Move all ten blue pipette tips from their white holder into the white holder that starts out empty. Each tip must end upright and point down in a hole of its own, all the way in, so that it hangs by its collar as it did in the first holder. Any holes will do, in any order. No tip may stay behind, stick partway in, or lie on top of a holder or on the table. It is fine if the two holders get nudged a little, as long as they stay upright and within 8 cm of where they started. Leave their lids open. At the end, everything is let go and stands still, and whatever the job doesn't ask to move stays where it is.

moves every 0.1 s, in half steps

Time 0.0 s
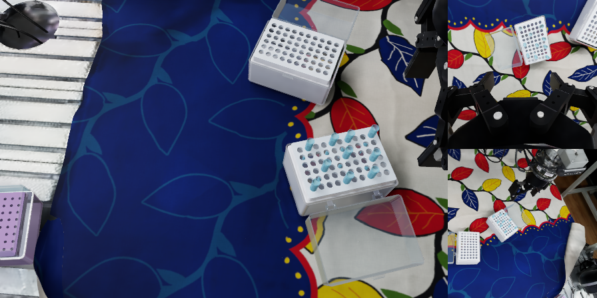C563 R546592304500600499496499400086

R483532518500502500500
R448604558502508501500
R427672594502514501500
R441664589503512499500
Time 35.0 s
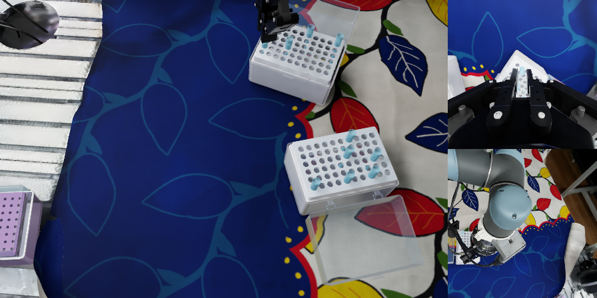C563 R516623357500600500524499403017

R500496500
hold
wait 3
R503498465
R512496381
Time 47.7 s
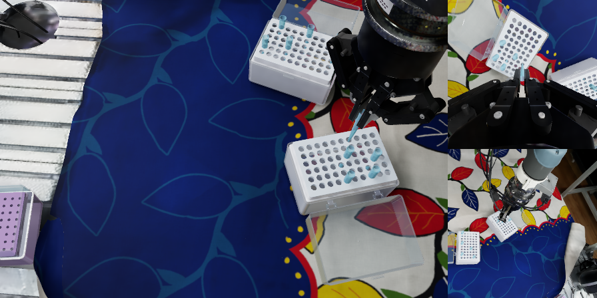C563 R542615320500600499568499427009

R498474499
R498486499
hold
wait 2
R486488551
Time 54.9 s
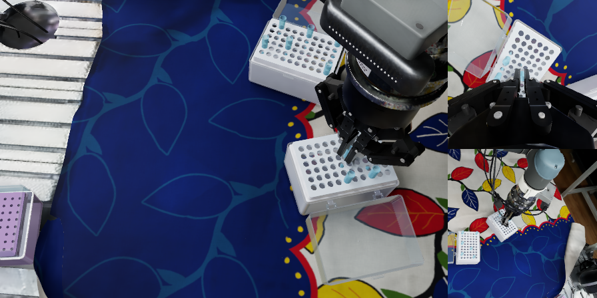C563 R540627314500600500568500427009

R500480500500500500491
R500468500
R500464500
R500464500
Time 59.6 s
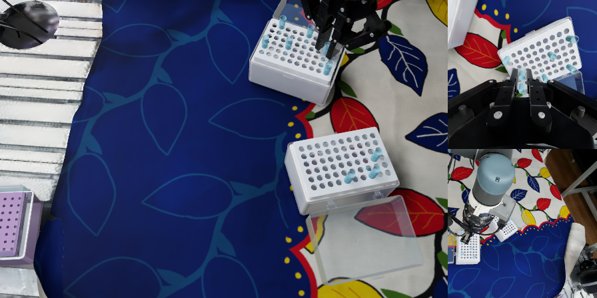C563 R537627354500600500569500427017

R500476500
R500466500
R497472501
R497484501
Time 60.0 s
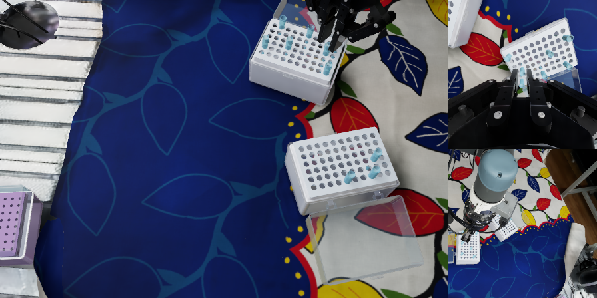C563 R537623354500600500569500427017

R499492502
R500496500
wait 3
R507496445
R533494329
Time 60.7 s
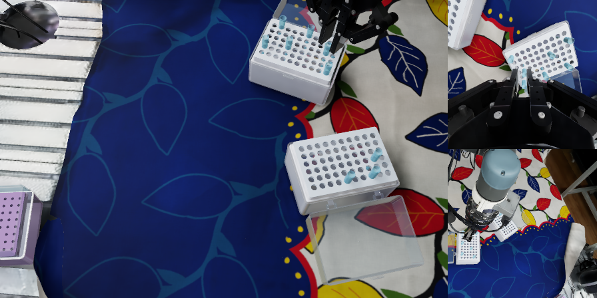C563 R538622348500600500569500427017

R569498233500502500500
R558500304
R548504372
R519504456
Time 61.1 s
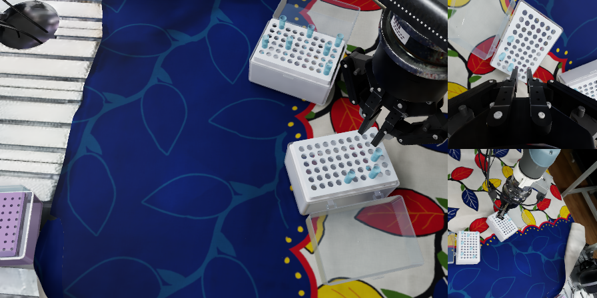C563 R547622315500600500568500427017

R517504464
hold
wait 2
R500512500
R500524500
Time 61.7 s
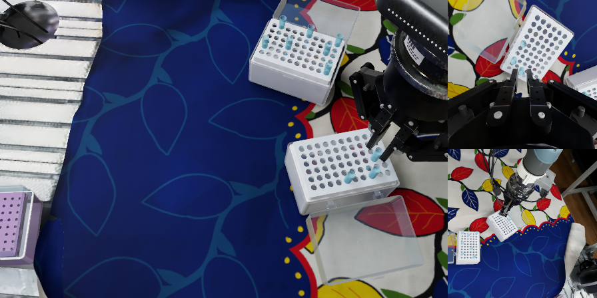C563 R548623313500600500568500427017

R500530500
R500528500
R502520501
R503514499
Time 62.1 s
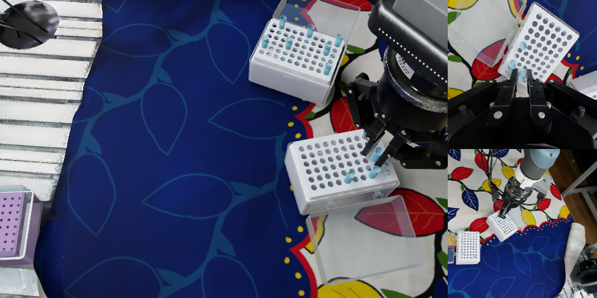C563 R548627313500600500568500427017

R503508499500502500483
R501504498500502500483
R501502498500502500484
R500500500500500500491
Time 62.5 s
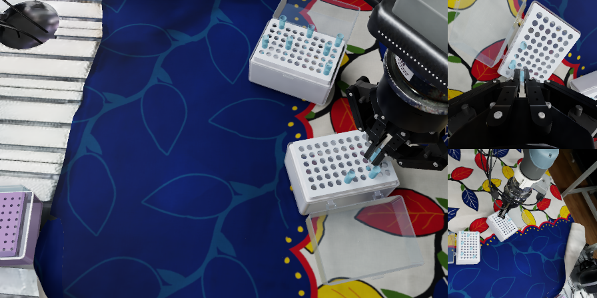C563 R548628313500600500567500426009

R500490500500500500491
R500480500500500500491
R500468500
R500464500
R500464500
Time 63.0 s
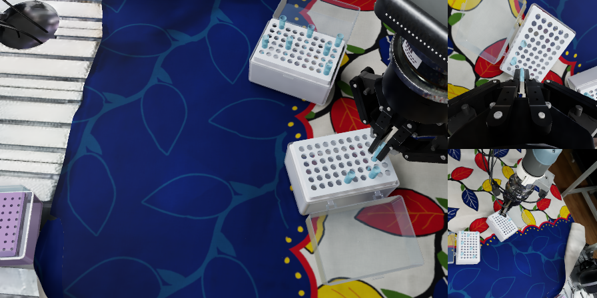C563 R548623313500600500567500426009

R500464500
R500476500
R500474500
R500474500
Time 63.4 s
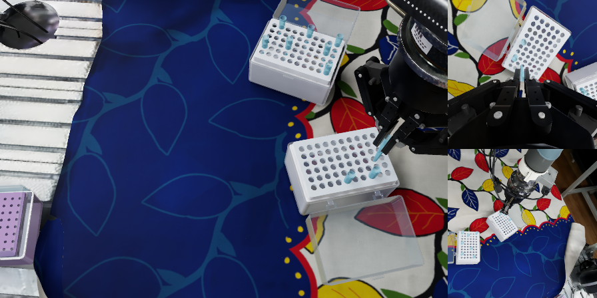C563 R549618313500600500567500426009

R498464499
R498464499
R500474500
R500486500
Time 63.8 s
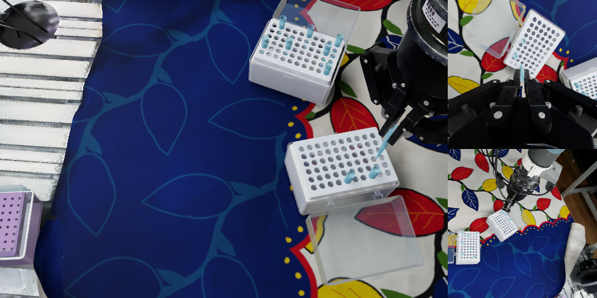C563 R548613313500600500568500426009

hold
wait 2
R490496510
R467488537
R434480576
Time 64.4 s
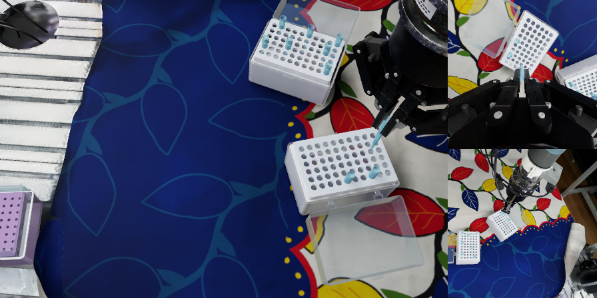C563 R545611317499600500567501426009

R408478612498498499491
R395478641
R398484656
R409492660
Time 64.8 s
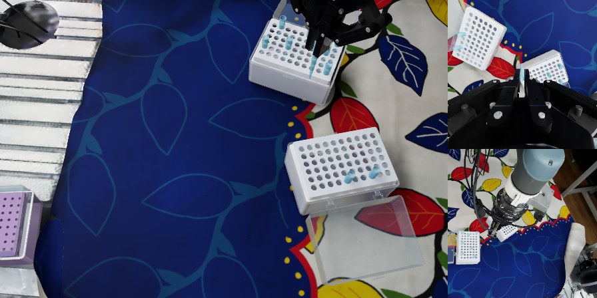C563 R527607342500600500568500427009

R426502646500498500491
R446506621
R469508579
R487506536
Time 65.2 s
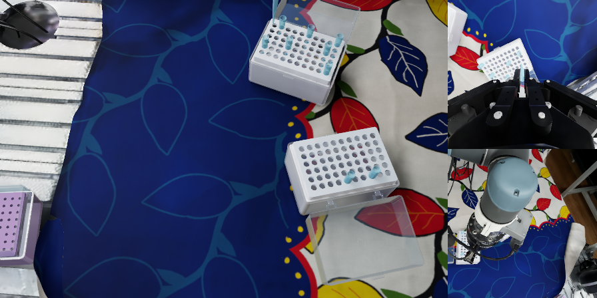C563 R518607362499600500569500427009

R497504510
hold
hold
R500504500
R500504500
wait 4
R500512500
R500524500
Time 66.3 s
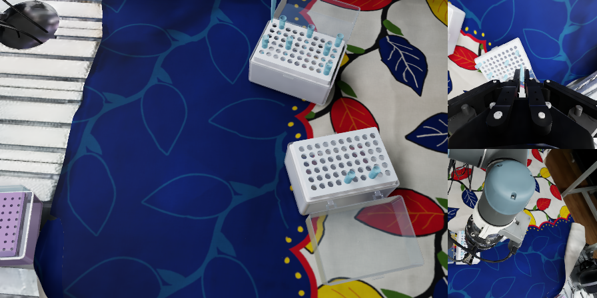C563 R517609362500600500569500427009

R498534499
R498532499
R498532499
R501532498
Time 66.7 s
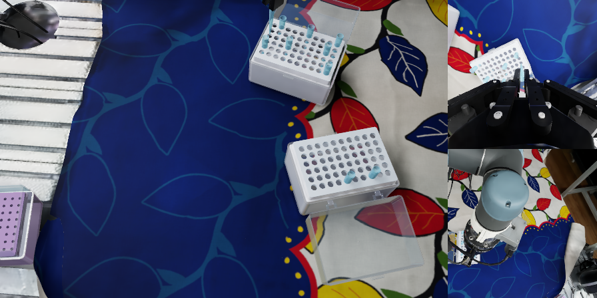C563 R517615362500600500569500427009

R501534498
R501532498
R499530497
R501528498
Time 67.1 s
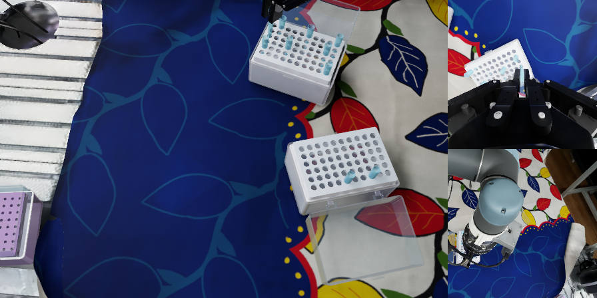C563 R517620362500600500569500427009

R501526498
R501522498
R499520497
R499518497
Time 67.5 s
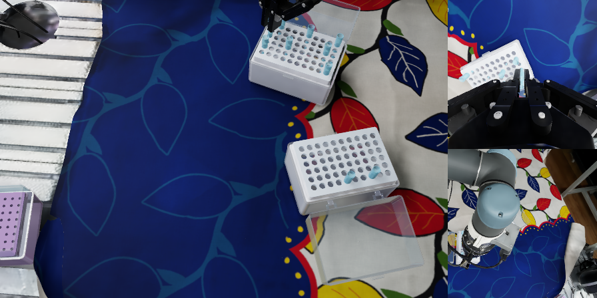C563 R518624362500600500569500427009

R499516497
R501514498
R501512498
R499510497
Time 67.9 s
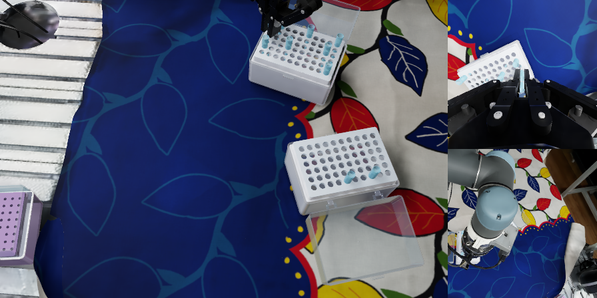C563 R518626362500600500569500427009

R498506499500500500514
R498504499500500500508
R500502500500500500508
R500500500
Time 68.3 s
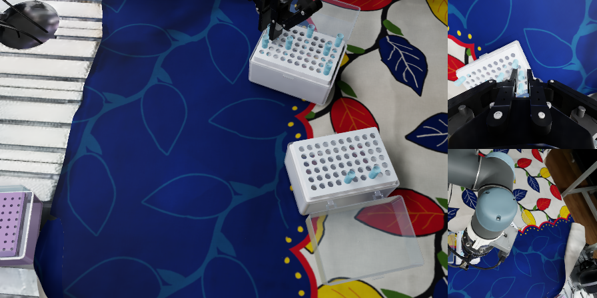C563 R517627362500600500569500427017

R501488498
R501476498
R498464499
R498468499
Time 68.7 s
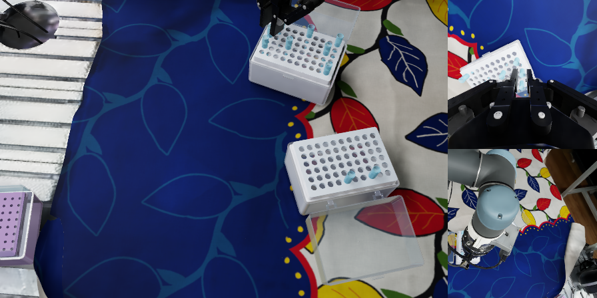C563 R518624362500600499569499427017

R498480499
R501492498
R498494499
R498494499
R498494499
R500496500
R500496500
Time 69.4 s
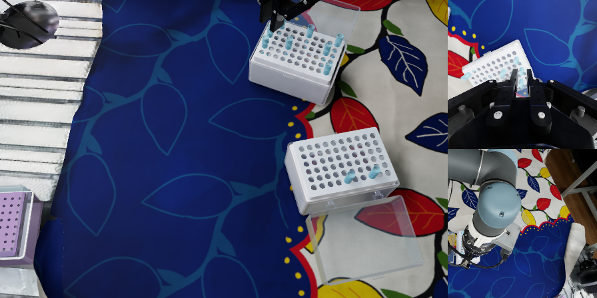C563 R518623362500600499569500427017

hold
hold
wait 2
R503498472
R518494403
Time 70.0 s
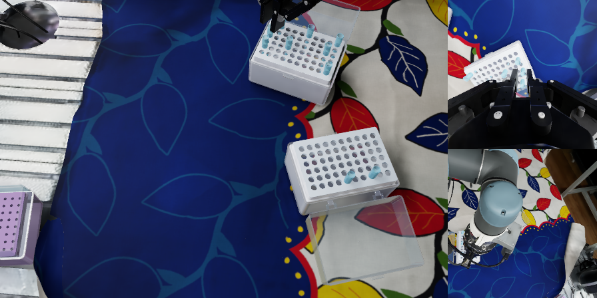C563 R518622359500600500569500427017

R544492317
R575494259501502498500
R600502250
R606508287
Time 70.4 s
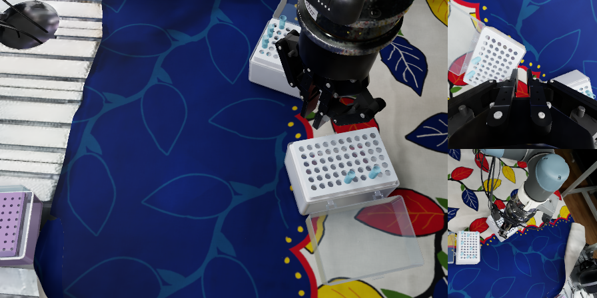C563 R532621318501600500568499427017

R582510360500502500500
R540506438
R509504487
hold
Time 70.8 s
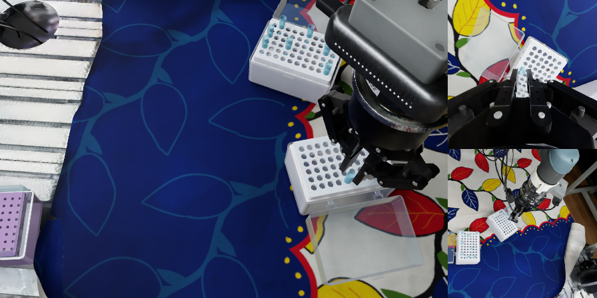C563 R539622306500600500567500426017

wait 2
R500512500
R500524500
R502530501
R500528500
